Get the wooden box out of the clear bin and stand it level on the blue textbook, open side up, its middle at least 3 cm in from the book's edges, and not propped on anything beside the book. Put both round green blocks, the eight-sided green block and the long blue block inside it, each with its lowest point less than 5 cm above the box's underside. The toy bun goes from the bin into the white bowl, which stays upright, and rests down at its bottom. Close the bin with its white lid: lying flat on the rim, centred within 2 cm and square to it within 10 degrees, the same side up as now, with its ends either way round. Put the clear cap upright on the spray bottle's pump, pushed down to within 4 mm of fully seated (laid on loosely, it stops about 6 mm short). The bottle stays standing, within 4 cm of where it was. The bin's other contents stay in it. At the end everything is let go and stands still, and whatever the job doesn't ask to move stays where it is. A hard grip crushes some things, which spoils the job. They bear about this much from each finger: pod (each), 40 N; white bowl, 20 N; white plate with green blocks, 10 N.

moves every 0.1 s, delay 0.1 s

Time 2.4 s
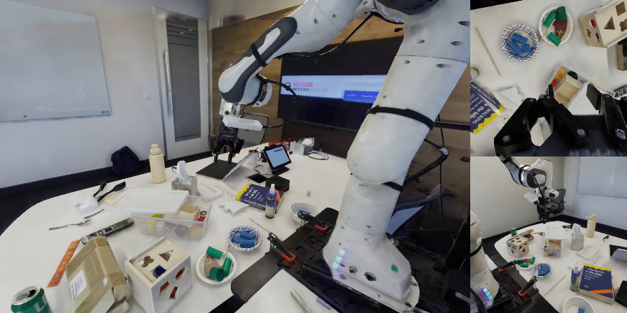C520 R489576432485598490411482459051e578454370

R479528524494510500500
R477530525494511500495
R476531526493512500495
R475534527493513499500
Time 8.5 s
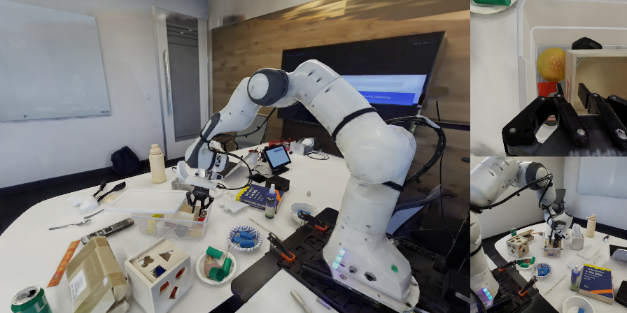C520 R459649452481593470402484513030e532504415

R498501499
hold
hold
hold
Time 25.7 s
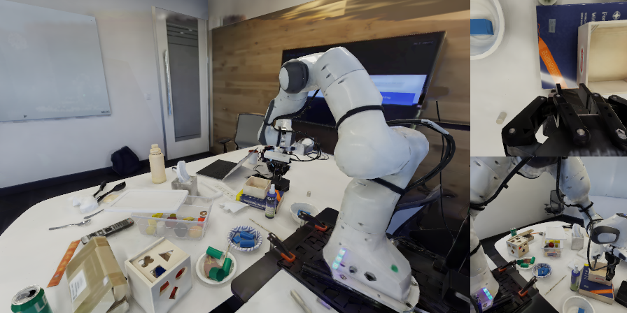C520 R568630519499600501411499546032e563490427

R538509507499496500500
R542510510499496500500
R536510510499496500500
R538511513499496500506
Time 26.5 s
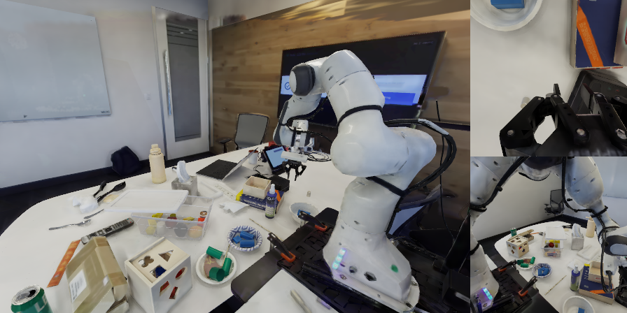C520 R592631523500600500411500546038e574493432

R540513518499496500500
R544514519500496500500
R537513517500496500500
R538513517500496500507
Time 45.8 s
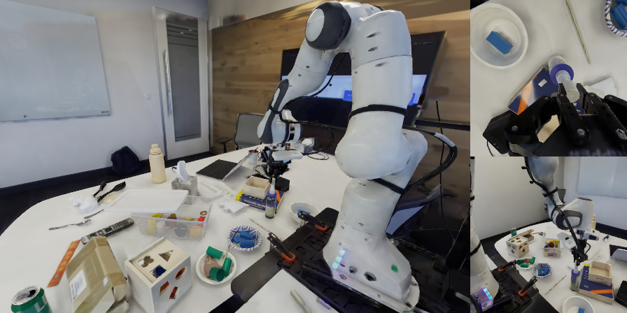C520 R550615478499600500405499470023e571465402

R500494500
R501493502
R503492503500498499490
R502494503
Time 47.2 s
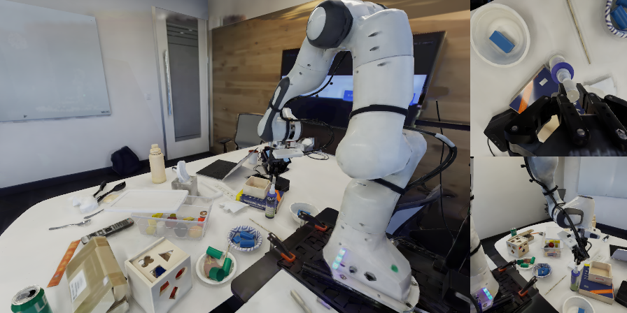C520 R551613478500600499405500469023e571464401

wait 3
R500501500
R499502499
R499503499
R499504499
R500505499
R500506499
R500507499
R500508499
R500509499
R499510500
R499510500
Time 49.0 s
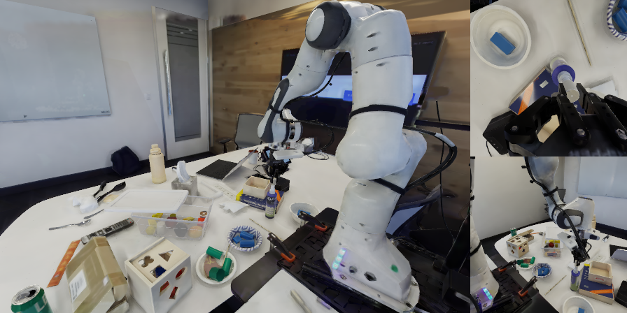C520 R552615477501600498405500468023e570465402

R497514504
R497516504
R496517504
R496515504
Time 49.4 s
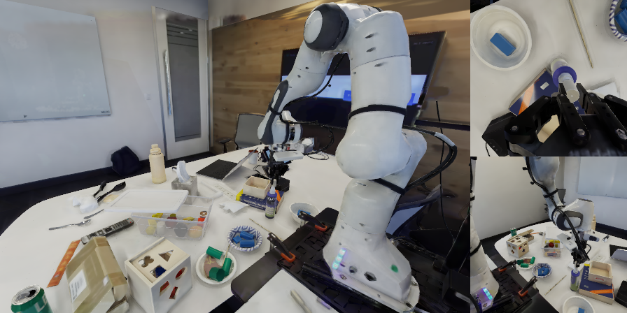C520 R552617477502600498405501467023e570465403

R496515505502501501490
R496515505502501502490
R495513505502502502490
R495514504502502502490
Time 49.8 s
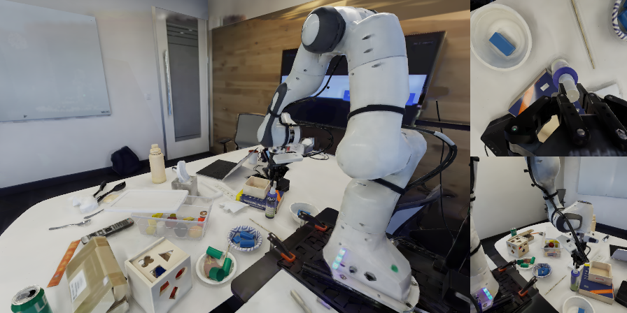C520 R552619477502600498406501467023e569466404

R496515505502502502490
R496513505502502502490
R496511504501502502490
R496509504501502502490
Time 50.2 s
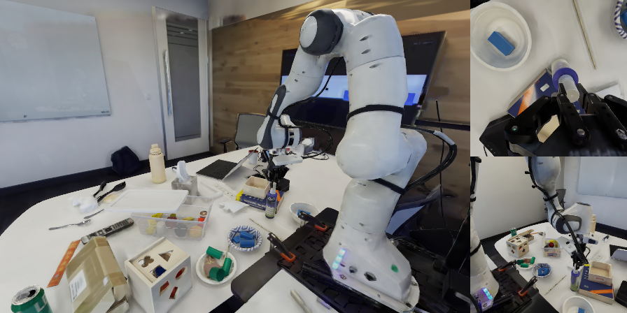C520 R552621477502600499406502467023e568467405

R496508504501502502490
R496508504501502502490
R496508503501502502490
R497508503
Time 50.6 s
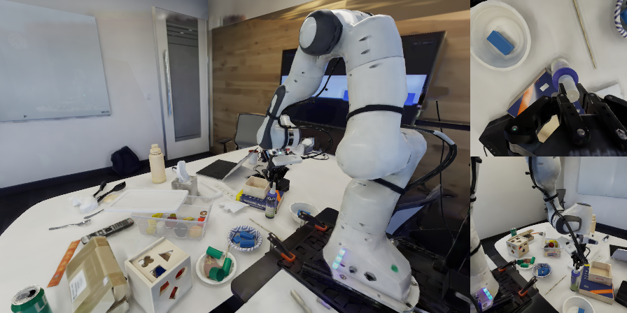C520 R551621477502600499405501467023e568468406

R499506502
R499503502
R500500500
hold
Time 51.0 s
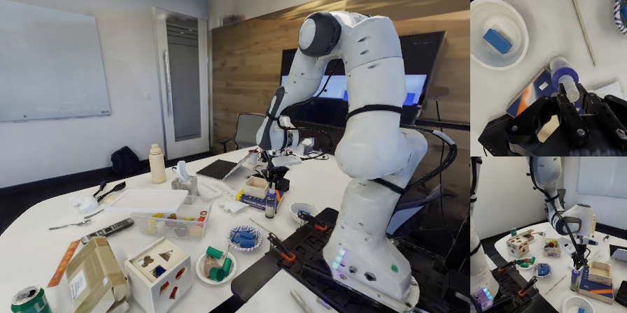C520 R551622478500600500405500468023e568468406

hold
hold
R500500500500500500522
R500500500500500500522
R500500500500500500522
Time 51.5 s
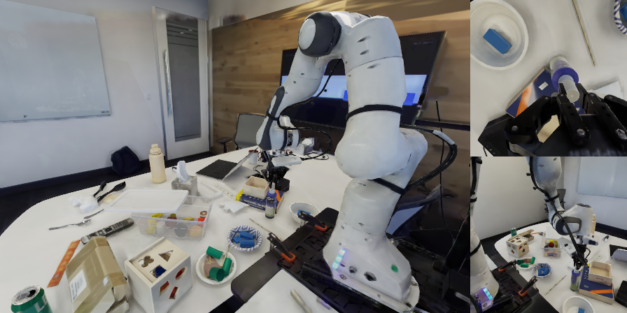C520 R551622478501600500405500468031e568468407

R500499500500500500513
R499497501500500500505
R499497501
R499497501
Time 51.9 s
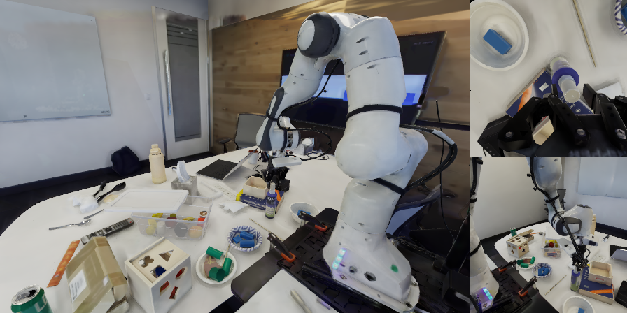C520 R551622478501600500405501468045e567469407

R500497499
R500498499
R500498498
R500498498
R500498498
R501485498
R501471498
R510452497500495500500
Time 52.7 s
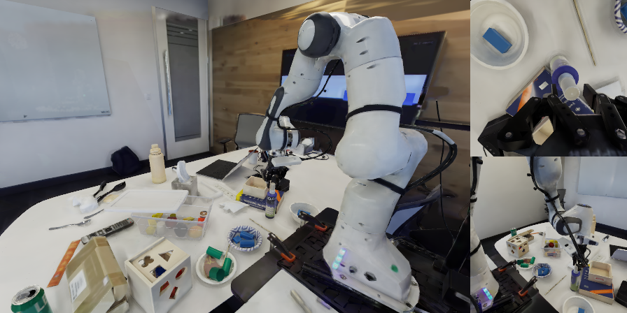C520 R551621479500600500405500468045e569467405

R519437497500491500500
R534439494500484499500
R546447489500479499500
R551476485500477499500
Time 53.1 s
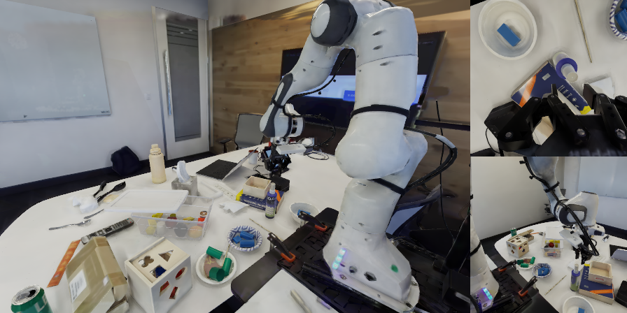C520 R556605481500600500410500457045e575462397

R551502484500477499500
R542516485500480499500
R536528489500481499500
R533534494501482499500
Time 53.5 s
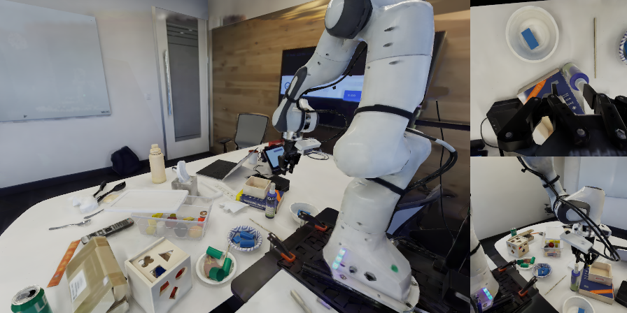C520 R570604477499600499420499439045e580460394

R533540497501483499500
R524533498501488499500
R524535499501488499500
R524536499501486500500
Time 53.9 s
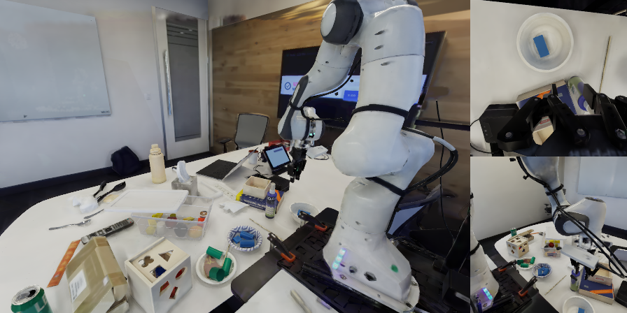C520 R578613476500600498430499429045e580462400

R528539499502484500500
R523531500501488500500
R523531500501489500500
R520528501501489500500
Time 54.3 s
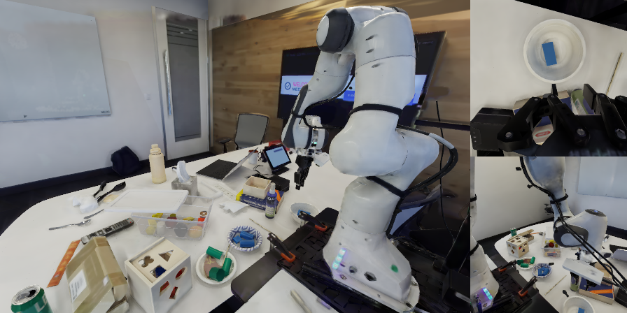C520 R586622475500600498440499420045e581466406

R518526503502489500500
R517525504502491500500
R515522504502492500500
R510517505501495500500
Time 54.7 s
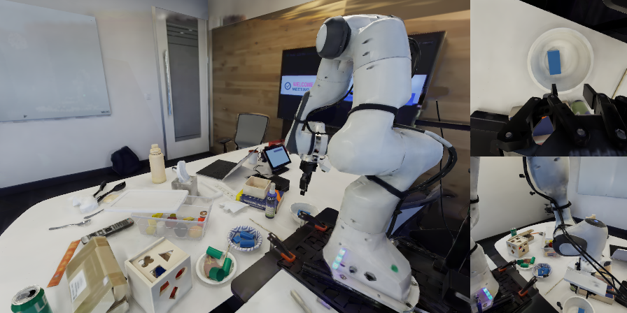C520 R591628474500600499449499414045e584469411

R508514505501496500500
R506513506501496500500
R506512505502496500500
R507513505502496500500
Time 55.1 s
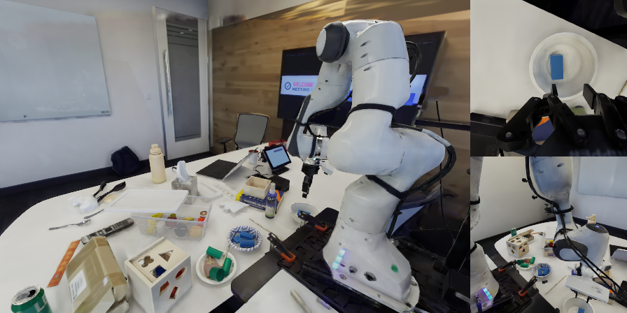C520 R593631474500600498452499412045e585471414

R508513504502496500500
R508513504501496500500
R507511504
R504509505
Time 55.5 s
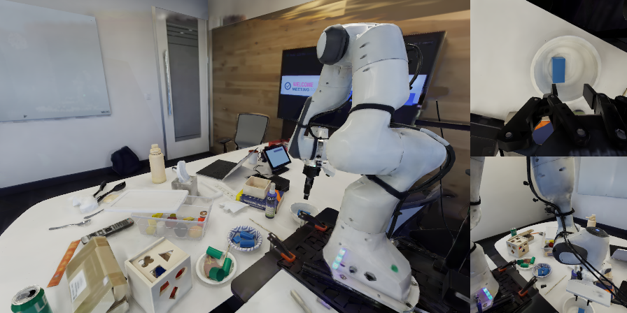C520 R595633474500600498455498411045e586472415

R502507505
R501506504
R501505504
R502505504
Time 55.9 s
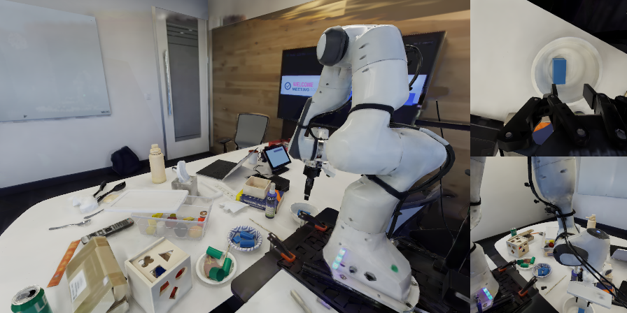C520 R595633474500600498456498410045e587473416

R502505503
R501504502
R500502501
hold
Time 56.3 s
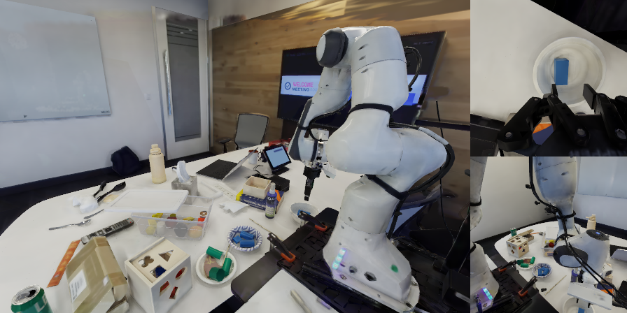C520 R595635475500600499456499410045e587474417

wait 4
R500513500
R500528500
R500541500
R500548500
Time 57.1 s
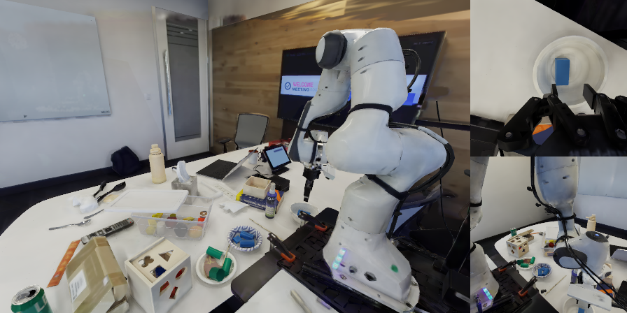C520 R595639475500600500456500410045e587477420

R501543501
R501537502
R501530504
R500524504
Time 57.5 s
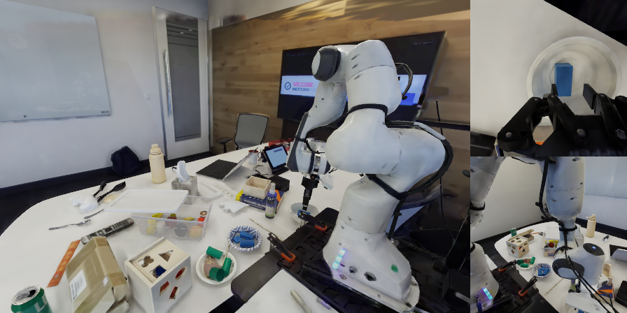C520 R595650474500600499456499410045e589484428

R500520503
R500516503
R500514502
R500513502
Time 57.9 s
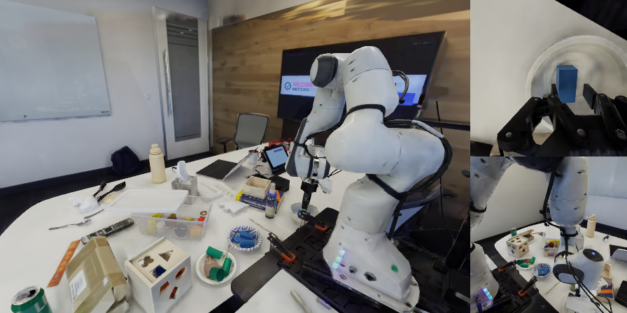C520 R595655475500600499456499410045e589489431

R500513501
R501513501
R501511501
R501508501
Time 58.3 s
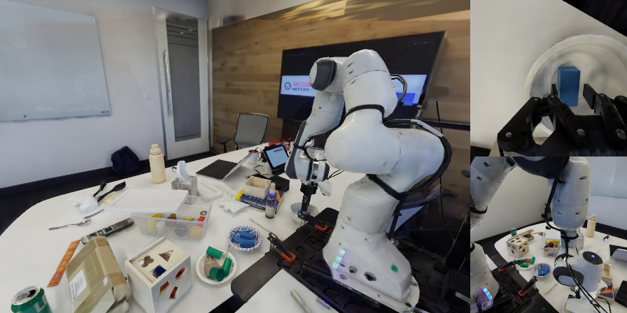C520 R595658475500600499456499410045e590491432

R500505501
R500503501
R500502501
hold
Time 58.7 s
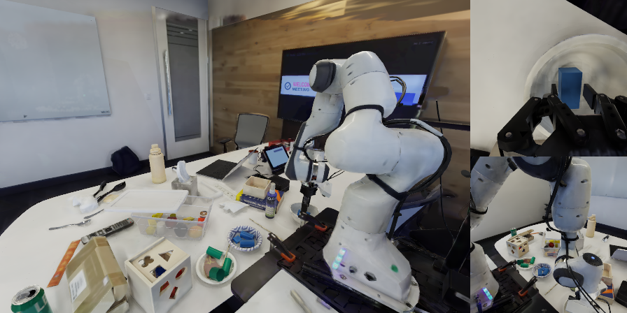C520 R595659475500600499456499410045e590492433

hold
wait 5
R500500499501500500460
R500500499501500500460
R500500499500500500460
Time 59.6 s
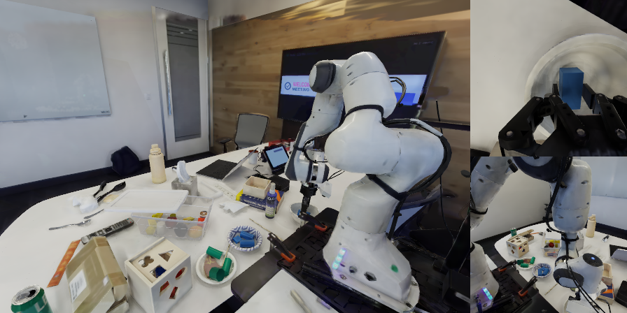C520 R595659476500600500456500410032e590493433

R500500498500500500469
R500500498500500499471
R500500498500500499471
R500500498500500499471
R500500498
R500500498
R500500498
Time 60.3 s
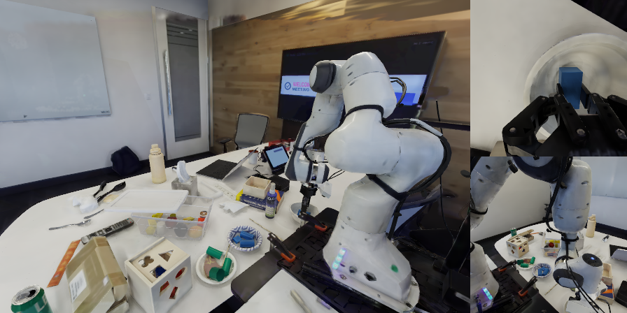C520 R595659476500600500456500410029e590493433

R500500498
R500486498
R500472498
R496451503
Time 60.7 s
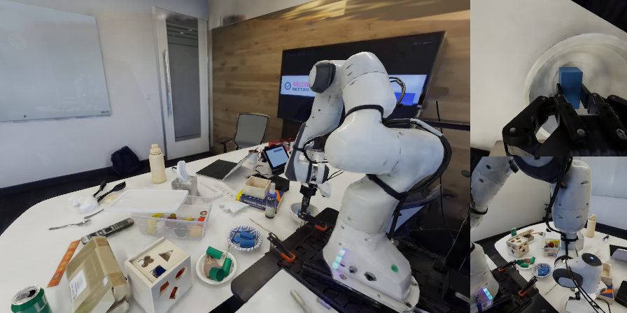C520 R595659475501600501457501410029e589491432

R491432508
R476426520
R464428528500502501490
R459443530
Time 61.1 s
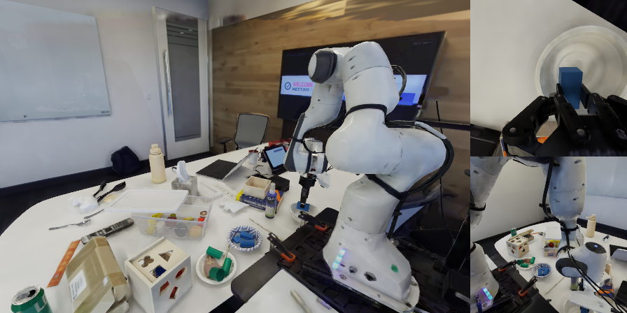C520 R590643482501600502457502410029e584483426

R461459530
R466471530499501499490
R480482524
R481485526
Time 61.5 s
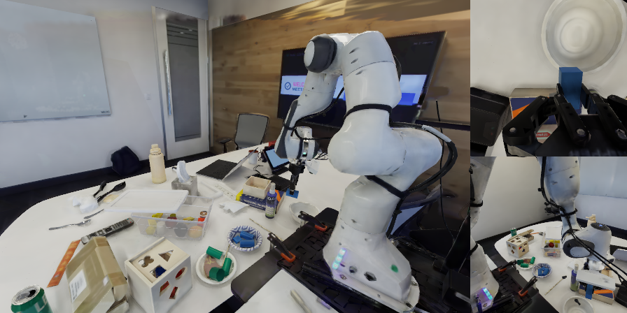C520 R578633490500600503457503410029e578477420

R480485529499501499490
R475484534
R481488529
R479490531499501498490
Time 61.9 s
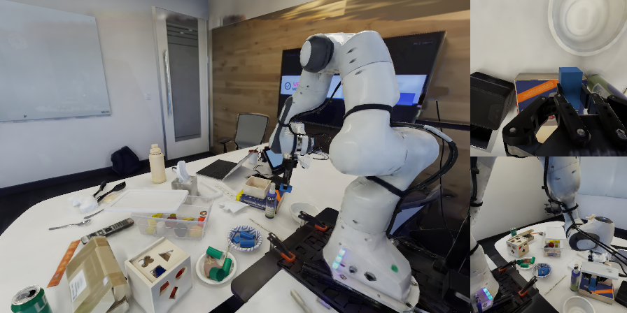C520 R570629497500600504457504410029e574477420

R478492533
R474492537500501497490
R480494531
R479495532
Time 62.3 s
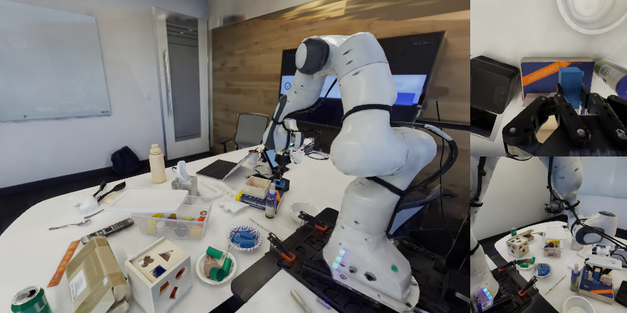C520 R562627504500600506458505410029e571479421

R478495533
R474494538
R481495532
R481497532500502497490
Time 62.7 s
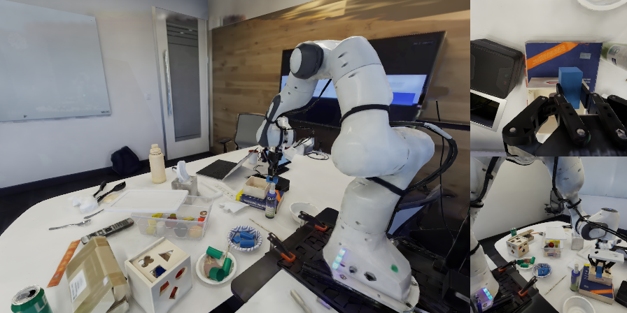C520 R553625512500600506458505410029e567482423

R483498530500502497490
R484498529500501497490
R485498527
R489498525499501497490
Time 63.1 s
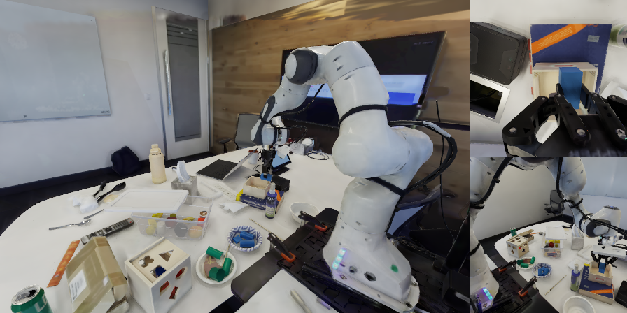C520 R547625518501600507458507410029e565486425

R495498519499502497490
R497498517499502497490
R498498515499502497490
R498497514499501497490
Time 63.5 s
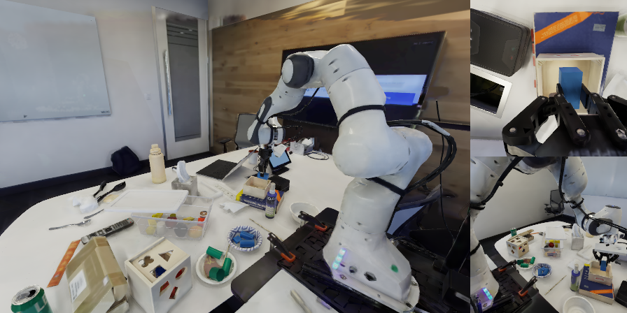C520 R544625521501600507457507410029e563489426

R497497514
R497497514
R498497514
R499497512
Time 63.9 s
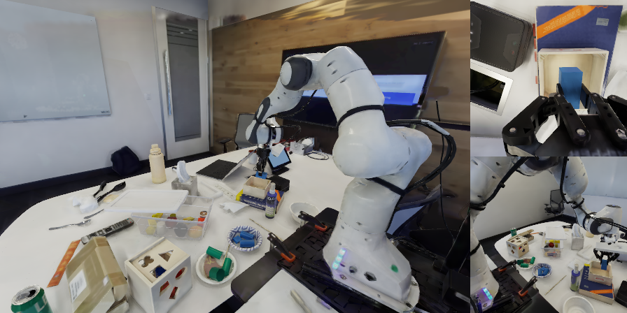C520 R542625523501600507458507410029e562490427

R502497510499502498490
R503497508499502498490
R504497507499502498490
R505496506499501498490
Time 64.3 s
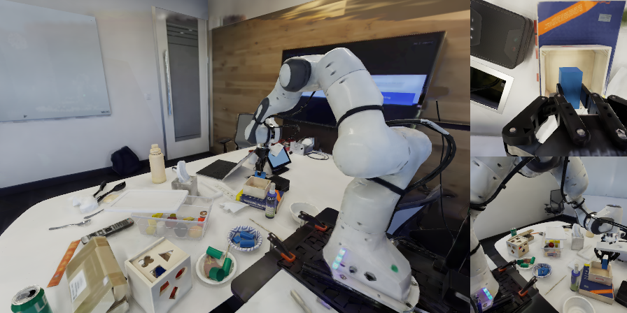C520 R541626525501600508458507410029e562491427

R505496506499501498490
R504497505
R503498504
R502500502
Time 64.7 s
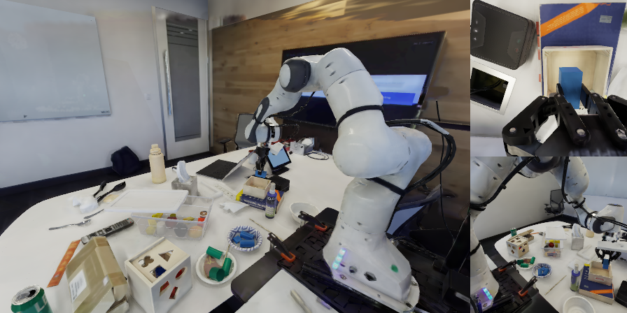C520 R542624526503600507457507410029e562491428

hold
hold
hold
hold
